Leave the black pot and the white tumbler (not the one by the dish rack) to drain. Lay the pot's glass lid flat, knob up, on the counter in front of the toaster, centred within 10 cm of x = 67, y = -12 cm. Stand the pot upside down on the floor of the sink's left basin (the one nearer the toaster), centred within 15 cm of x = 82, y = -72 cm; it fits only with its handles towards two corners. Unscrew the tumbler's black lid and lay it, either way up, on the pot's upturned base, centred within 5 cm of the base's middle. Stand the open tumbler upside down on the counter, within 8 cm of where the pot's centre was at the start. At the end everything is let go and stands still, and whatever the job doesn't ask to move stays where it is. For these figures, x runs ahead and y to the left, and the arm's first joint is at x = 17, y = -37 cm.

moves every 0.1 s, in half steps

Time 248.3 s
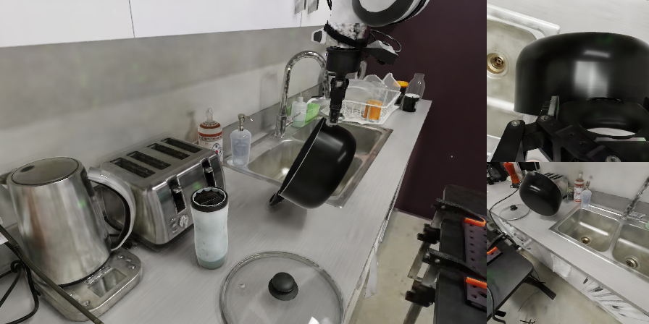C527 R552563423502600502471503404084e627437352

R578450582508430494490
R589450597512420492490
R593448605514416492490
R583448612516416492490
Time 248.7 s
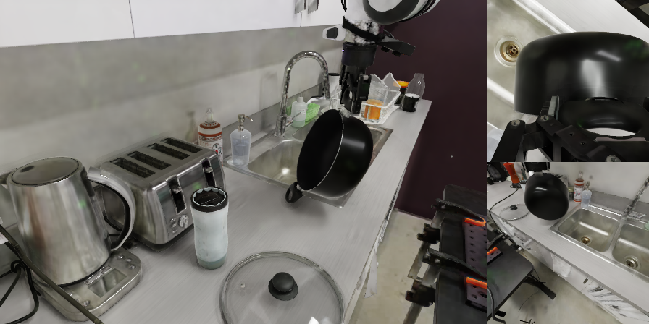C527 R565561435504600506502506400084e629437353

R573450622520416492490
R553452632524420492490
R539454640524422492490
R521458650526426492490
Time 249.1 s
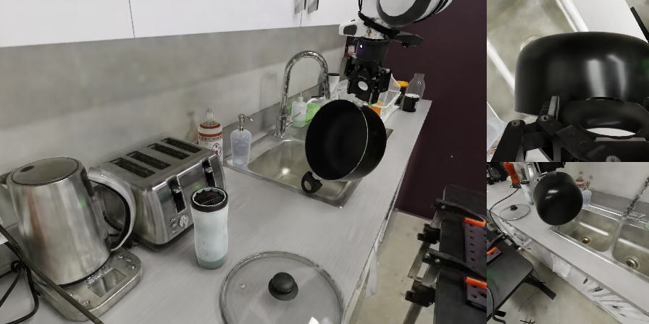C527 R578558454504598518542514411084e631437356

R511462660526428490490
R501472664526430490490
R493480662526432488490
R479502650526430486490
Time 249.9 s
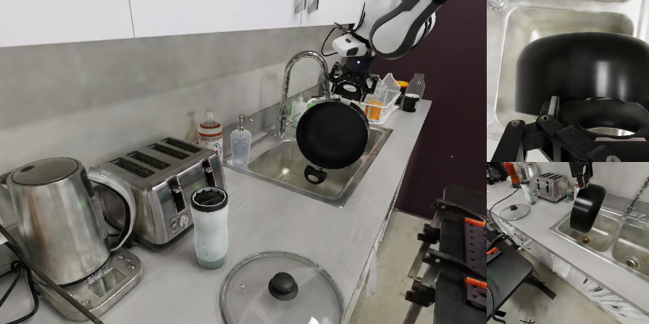C527 R578568487499593538590517460084e625446379

R418584574518424476490
R416578556514426478490
R418568544512428478490
R426550534510436482490
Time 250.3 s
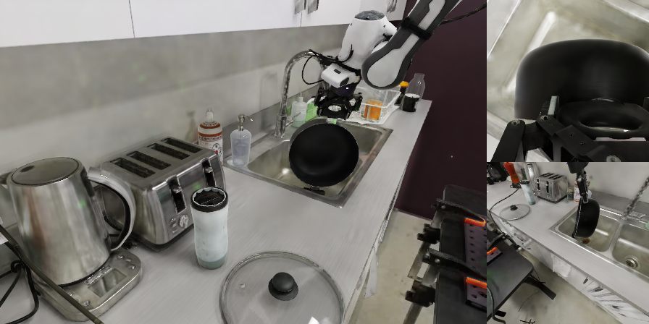C527 R570585489496592540599507493084e620455391

R434534528508444484490
R446514528508456488490
R456504526506464490490
R466488526506474494490
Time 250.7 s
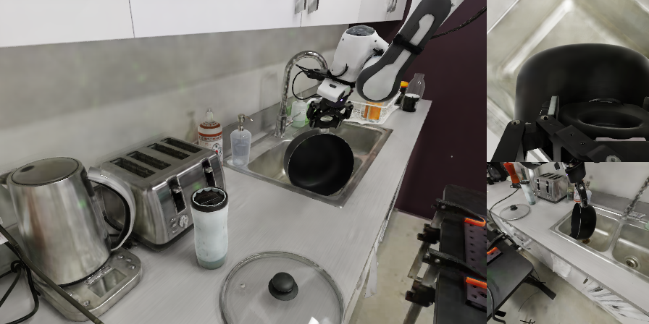C527 R565593489494592539599501513084e617460395

R470476526508482498490
R474470528508488500490
R476466528508492500490
R478466528508492502490
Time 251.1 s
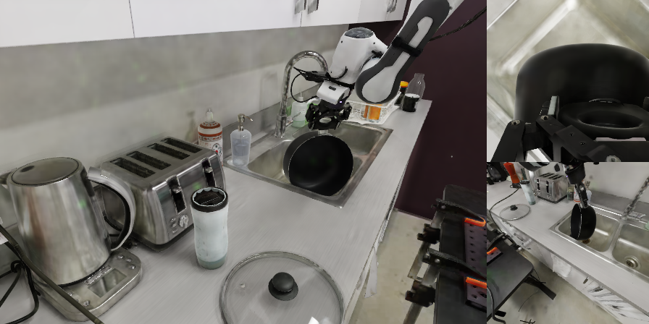C527 R564594489494592539599500516084e617461396

R478466528506492502490
R480470524506494502490
R486478514
R494488506
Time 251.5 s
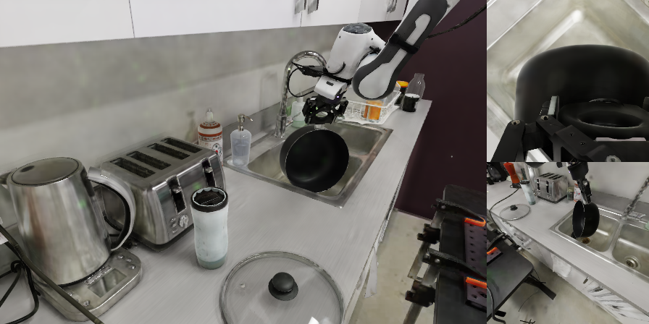C527 R561590493492591542598500519084e617461396

hold
R504500496
R506502494
R506502494
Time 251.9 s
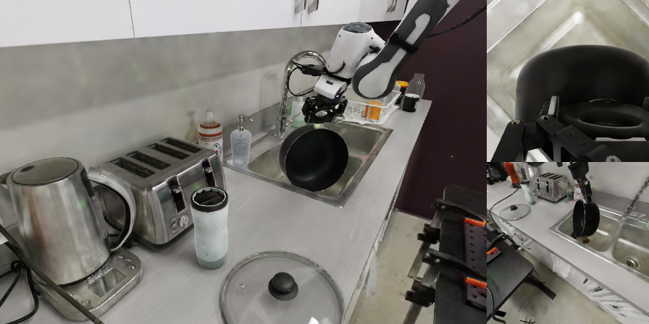C527 R561590493491590542598500519084e617461396

R504502494
R502502494
R502502494
R502500494
R502500496
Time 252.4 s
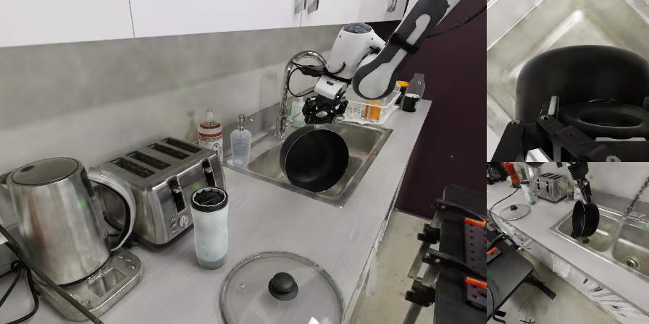C527 R561590492492591541598500519084e617461396

hold
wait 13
R504500482
R508500462
R512500434498500498490
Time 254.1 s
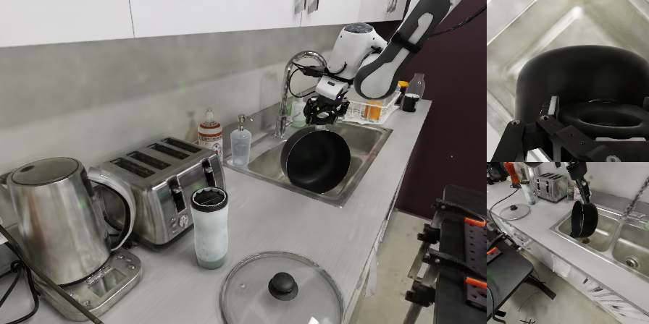C527 R562590491492591541598500519084e617460395

R514500414
R515500400498500500490
R517502394
R521508390496500502490
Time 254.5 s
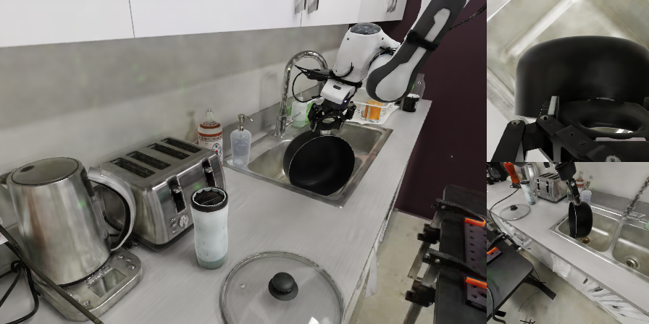C527 R564591479494592539598499519084e617456390

R523516386
R523530388492500502490
R521540390490500502490
R519558402488500500490
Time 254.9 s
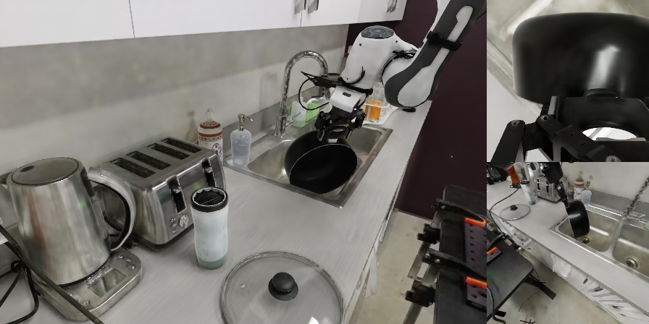C527 R567594464494593537598499518084e616452384

R517572412488500500490
R512588430486500500490
R510602444486498500490
R506616464484498500490
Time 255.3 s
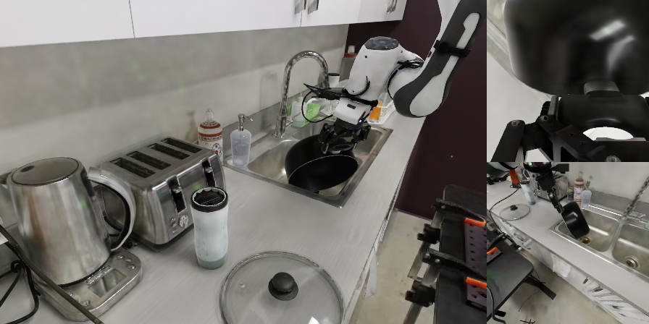C527 R569601455495594533598499518084e613453385

R502626478484498500490
R496628502482498498490
R492630520480500500490
R488628540476500500490
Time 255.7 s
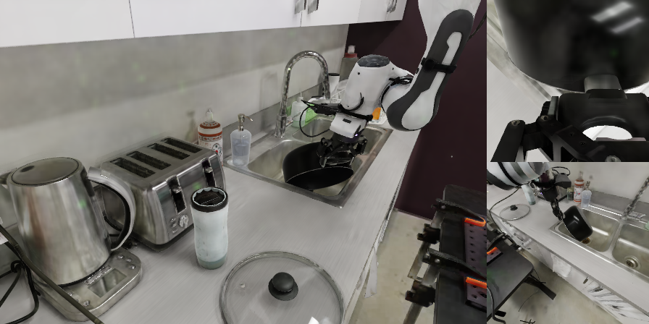C527 R569611455496596528598499518084e611460391

R486626554474498498490
R484628560472498498490
R482628564472498498490
R476634566474498500490
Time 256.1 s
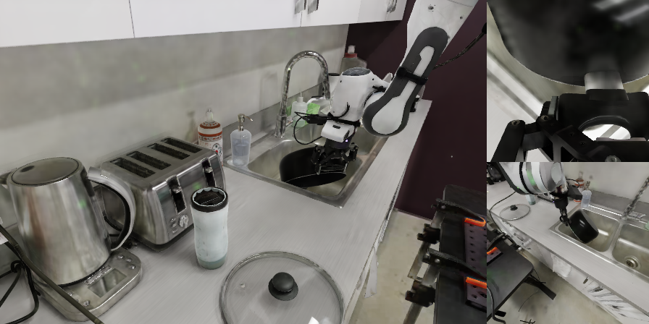C527 R569624464499599516598498518084e618472406

R472640564476498500490
R472650550478498502490
R472656538480498502490
R476662520484498502490
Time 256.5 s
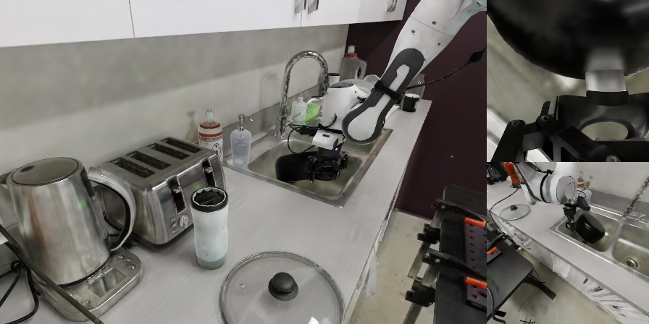C527 R567638472500600508598498518084e621488415

R480662508488498502490
R484660496492498502490
R488656490
R490642488
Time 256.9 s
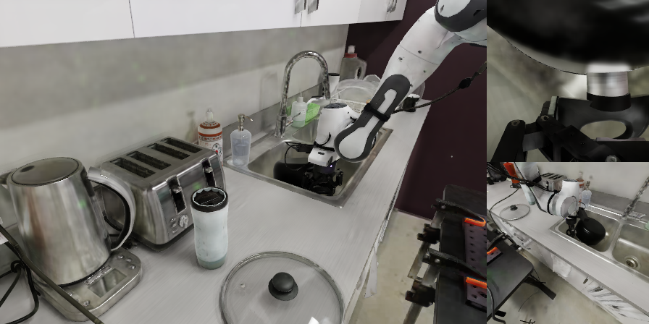C527 R567653472500600504598500517084e620501419

R490630490
R492614494504496502490
R492604496506496502490
R494592496506496502490
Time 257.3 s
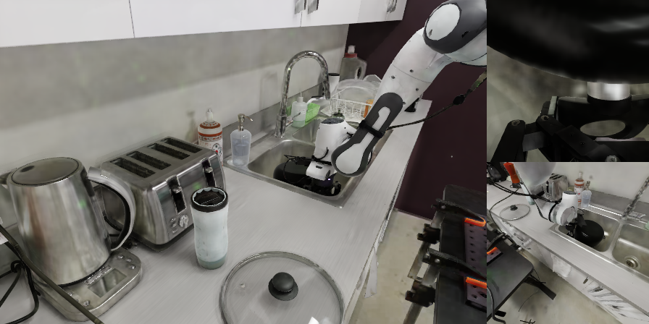C527 R567666470500600502599500517084e618512419

R492584496506496502490
R492568500506496502490
R490554502506496502490
R490544504506496502490
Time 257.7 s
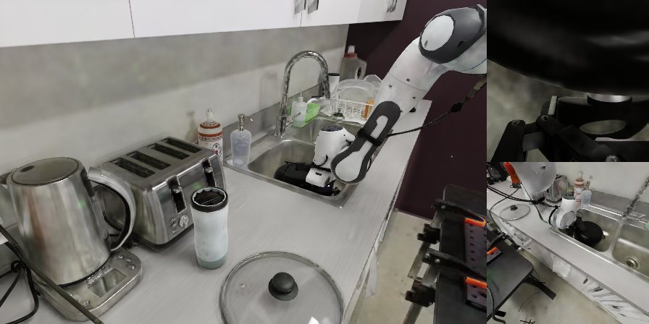C527 R567671469500600502599499517084e617517419

R490540506506496502490
R490538506506496502490
R490536506506496502490
R490534506506496504490
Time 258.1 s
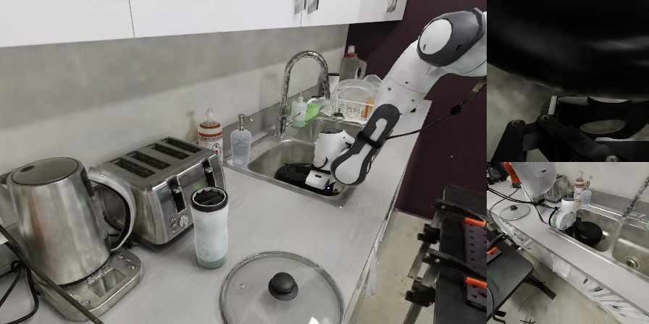C527 R567673469500600502599499517084e616518419

R490524508504496504490
R490512508504496502490
R492502508
R492494508
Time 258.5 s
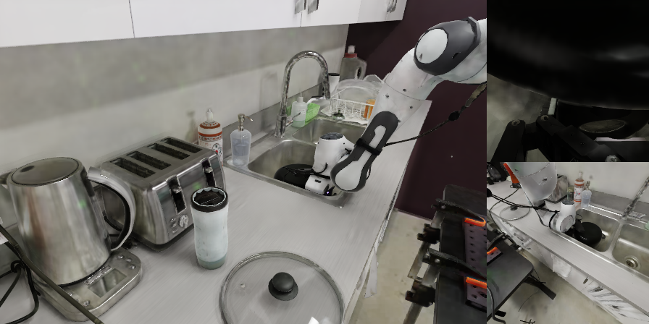C527 R566677470499600504598500518084e615522419

R494492506
R498492502
R504496496
R506496494
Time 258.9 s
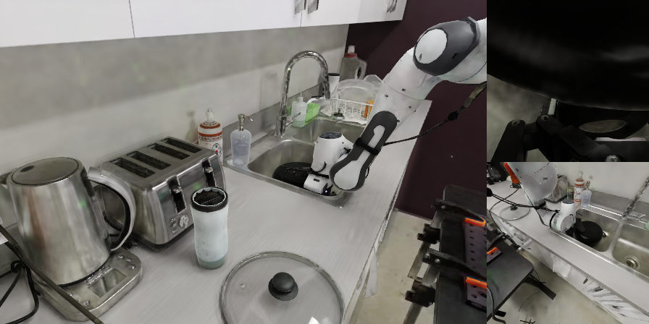C527 R565676471499600505598500518084e615522418

R506496494
R506496494
R506496494
R506496494
R506496494
R504496494
R504496494
R504496494
R504498494
R502498494
R502500494
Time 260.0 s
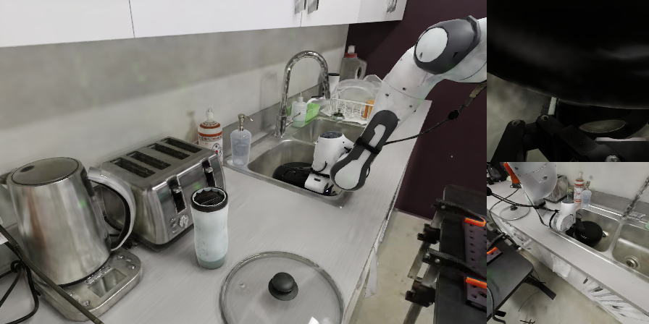C527 R566676471499600505598500520084e615522419

R502500496
hold
hold
hold
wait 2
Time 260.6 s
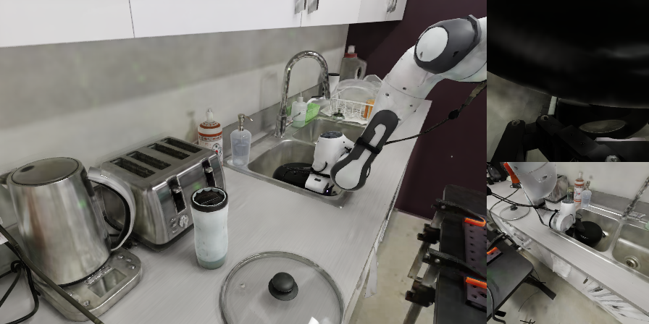C527 R566676470499600505598500520084e615521419

R498502500500502500514
R498500500
hold
hold
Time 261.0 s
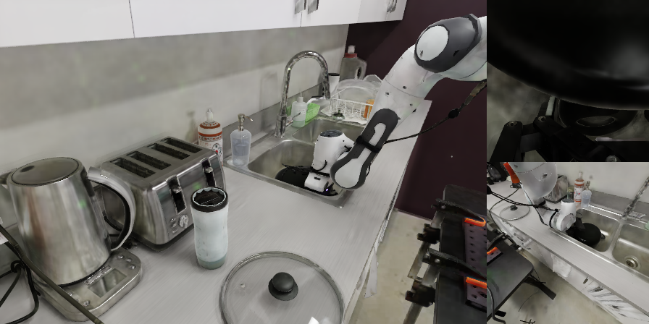C527 R565674471499600506598500520087e615520419

R502486492
R506470488
R506434486
R506402488
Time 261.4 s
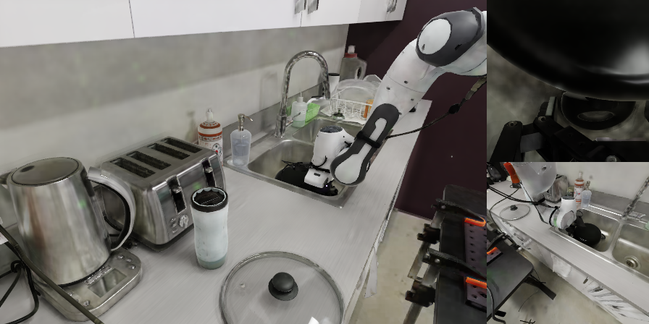C527 R564671472498600506598500520087e615518419

R510374486
R514358484
R520348478496504496500
R522344474494504494500
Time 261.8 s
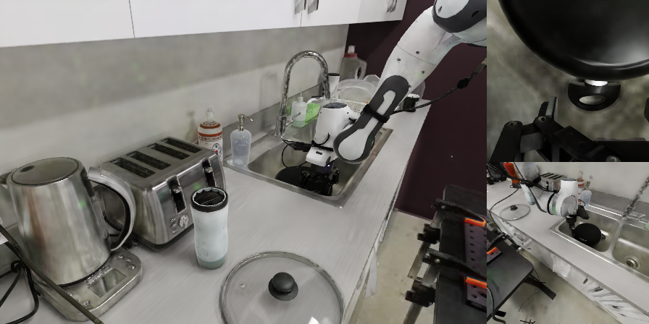C527 R563652474496600507598502520087e618502418

R522346470494504494500
R520352468494506494500
R508370454492514496500
R496388440492520496500
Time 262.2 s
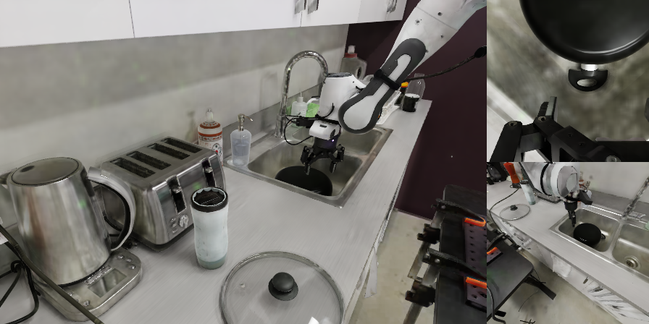C527 R563628472497600507598502518087e624482413

R474406414490534498500
R459420396488544498500
R447424384488552500500
R443424382488556498500
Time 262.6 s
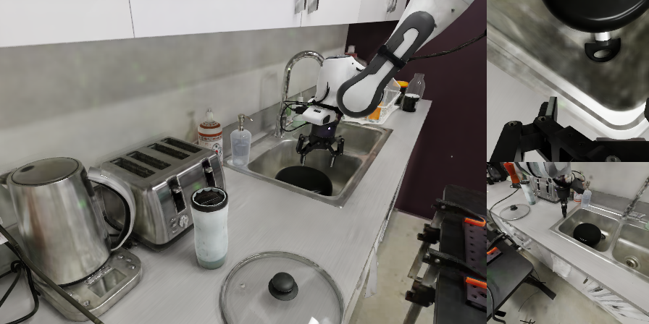C527 R556616461496600503600504502087e623472407

R441422382488560498500
R441420384488560498500
R439418386490562498500
R441418388490562498500
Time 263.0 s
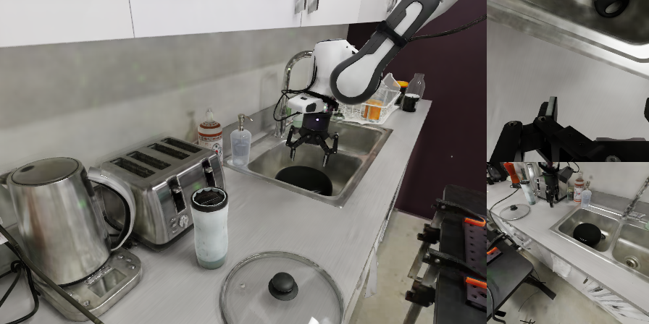C527 R543604442494600498596505471087e619461397

R441418390490562496500
R439418390490560498500
R435420392490562498500
R431424392492564500500
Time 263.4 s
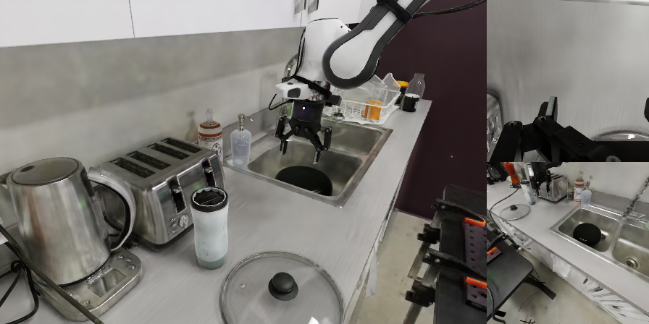C527 R532593425492600495583504445087e616454387

R427430392492570502500
R421436392492572502500
R415446394492578504500
R407452395492582508500
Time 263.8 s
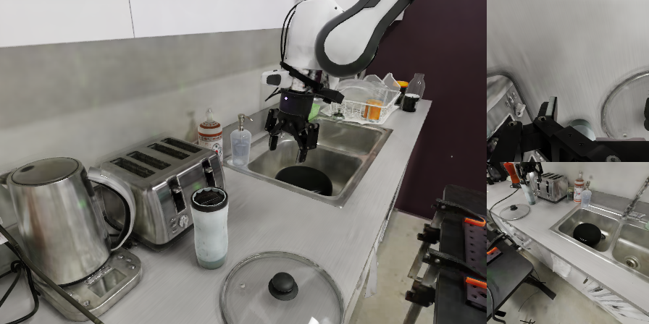C527 R520584409489599495559502419087e613449377

R399464397494586510500
R393474403496590514500
R389486409496592514500
R386492415498594516500
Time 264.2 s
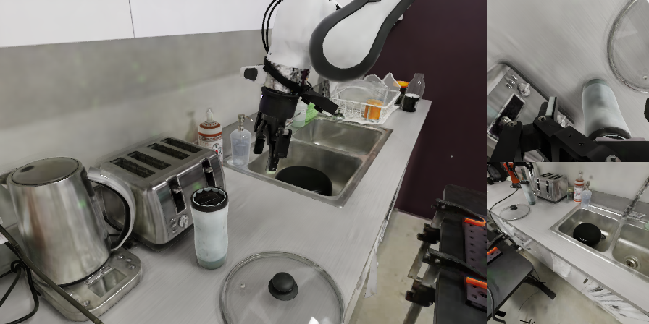C527 R505580392482598499520502402087e607448369

R386496425498590514500
R386498431500586514500
R394502443500576514500
R402508455498566512500
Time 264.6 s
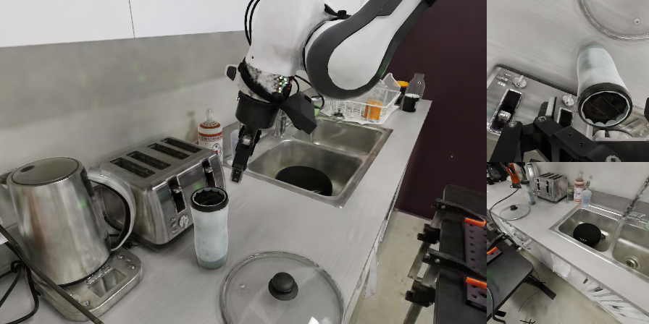C527 R492578379477597507479502402087e600449361

R420512472498552510500
R434514486498540508500
R452516500500526506500
R464516508502514504500
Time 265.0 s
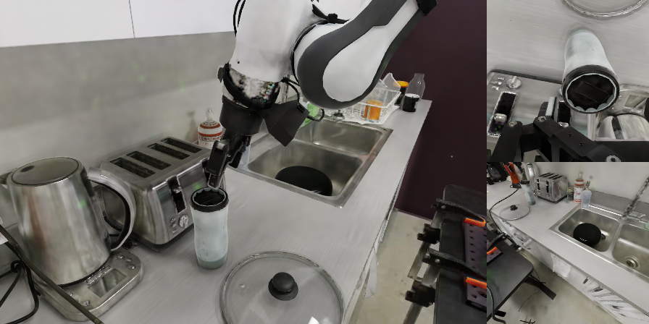C527 R485578374475596510462500408087e596451358

R472514512502508502500
R476514512
R476512510
R478512508
